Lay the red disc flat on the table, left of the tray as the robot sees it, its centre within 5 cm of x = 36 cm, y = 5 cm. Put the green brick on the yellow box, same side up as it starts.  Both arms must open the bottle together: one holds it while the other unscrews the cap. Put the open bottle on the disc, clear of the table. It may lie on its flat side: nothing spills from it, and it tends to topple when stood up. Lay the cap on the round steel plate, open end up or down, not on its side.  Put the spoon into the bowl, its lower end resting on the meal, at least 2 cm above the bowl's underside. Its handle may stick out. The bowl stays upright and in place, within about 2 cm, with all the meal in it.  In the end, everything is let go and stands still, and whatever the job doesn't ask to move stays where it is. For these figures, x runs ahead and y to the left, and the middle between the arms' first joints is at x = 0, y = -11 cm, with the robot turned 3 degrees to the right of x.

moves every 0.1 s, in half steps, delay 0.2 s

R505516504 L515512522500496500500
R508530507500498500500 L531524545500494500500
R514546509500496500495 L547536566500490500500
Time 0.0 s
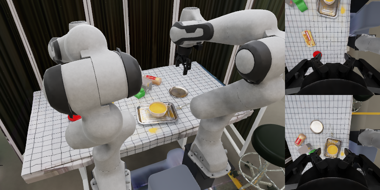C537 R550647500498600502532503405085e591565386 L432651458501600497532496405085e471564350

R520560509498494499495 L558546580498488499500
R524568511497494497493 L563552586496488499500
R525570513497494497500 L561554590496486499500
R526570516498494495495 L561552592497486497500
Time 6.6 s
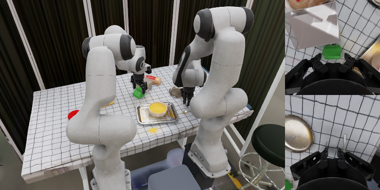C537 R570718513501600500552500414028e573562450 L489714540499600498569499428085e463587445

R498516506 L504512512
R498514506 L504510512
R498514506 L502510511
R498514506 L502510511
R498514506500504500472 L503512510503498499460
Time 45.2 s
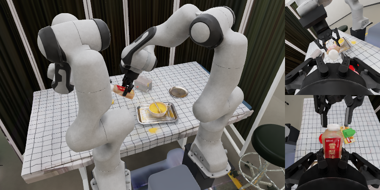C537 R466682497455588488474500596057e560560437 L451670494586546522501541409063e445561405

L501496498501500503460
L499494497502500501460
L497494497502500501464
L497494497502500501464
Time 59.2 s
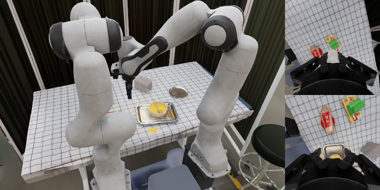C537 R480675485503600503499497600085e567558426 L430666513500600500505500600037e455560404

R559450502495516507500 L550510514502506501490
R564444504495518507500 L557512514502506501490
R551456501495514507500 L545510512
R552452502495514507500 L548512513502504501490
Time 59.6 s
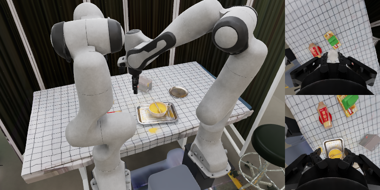C537 R489668487503600503506497600085e575557421 L438667514500600500509500600037e456560404

R555450501494516506500 L550514516502506501490
R563444503494518506500 L555516518502506501490
R548456502495514509500 L545514516
R550454503495514509500 L547516517500504500490
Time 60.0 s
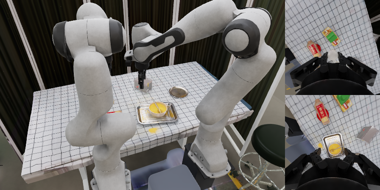C537 R498660489504600503513497599085e582557414 L445668515500600501514499599037e457560405

R554452502495514509500 L548518519500504500490
R563446503495516507500 L556520522500506500490
R546458502495514507500 L546520521
R550454503497514508500 L549522524500504500490
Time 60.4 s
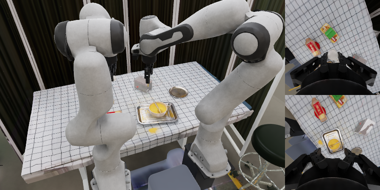C537 R507653491503600502521498598085e588558409 L452669516500600501518499598037e458560405

R554452504498514506500 L551526525500504500490
R563448508498516506500 L556528527500506500490
R550458507498514506500 L546526525
R554454511501514504500 L548524526500504500490
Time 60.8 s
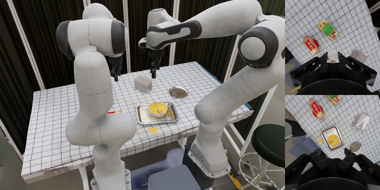C537 R516646492502600501529499596085e593560403 L459670516501600501523499597037e459560405

R557450512501514504500 L551524529500506500490
R567444514499516502500 L557524531500506500490
R553452513499512502500 L547522530
R554446515501512503500 L551522531500504500490
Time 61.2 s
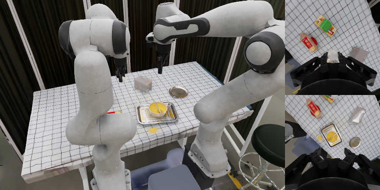C537 R525640493501600500537499593085e597562398 L465672517501600502527498596037e460560407

R556442516501514503500 L554522534500504500490
R563438518499516502500 L559522536500506500490
R550448516499512502500 L551520535
R553446517499512502500 L553522536500504500490
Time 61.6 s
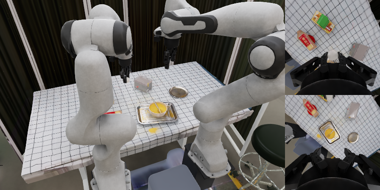C537 R533634494501600500543499590085e600564394 L471673517500600502531498595037e461561408

R558444516499514502500 L555522537500504500490
R566438517499516502500 L561524539500506500490
R552448516501512503500 L551522535
R553446517501512504500 L555522537499504497490
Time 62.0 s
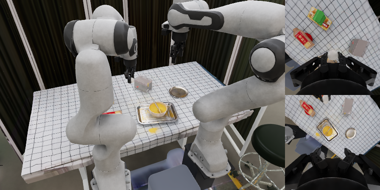C537 R542627495501600500550499586085e601566391 L478674519500600502535498594037e462562410

R556446516501514503500 L557524537499504497490
R567440515499516502500 L563524537501506498490
R550450514499512502500 L551522535
R552448514499512502500 L566526536500506500490
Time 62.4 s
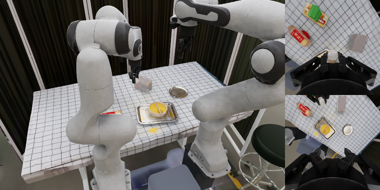C537 R553619497501600500559499581085e601567388 L486676520500600502540498592037e464563413

R554448515499514502500 L578528538498508499490
R564442517499516502500 L593530542499510497490
R570438519501518503500 L603534543499512497490
R574436518501518504500 L605536544499512497490
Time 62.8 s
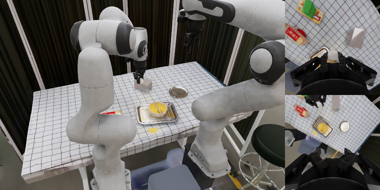C537 R562613498501600500565499576085e601567387 L494678522500600503545497589037e465564416

R574436518499518504500 L605536544501512498490
R572436517499518502500 L605536544501512498490
R572436519499518502500 L605536544501512498490
R567440522499516502500 L605534544499512497490
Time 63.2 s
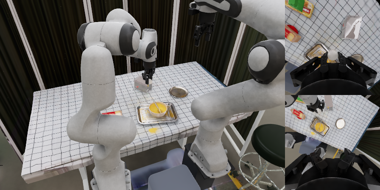C537 R574605499501600501573499568085e600568386 L508681524501600503553497585037e469567421

R561444524497514501500 L605536544499512497490
R541460523497510501500 L603536543498512499490
R519476524 L604536542498512499490
R503488522 L604536542496512499490
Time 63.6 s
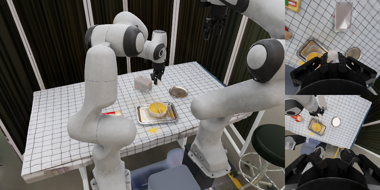C537 R585597499500600502580499560085e600568386 L523683527501600505561496579037e473572427

R497494520 L603538539496512499490
R495494520 L600542542496510501490
R498492518 L599546544496510501490
R496492516 L593556550496508501490
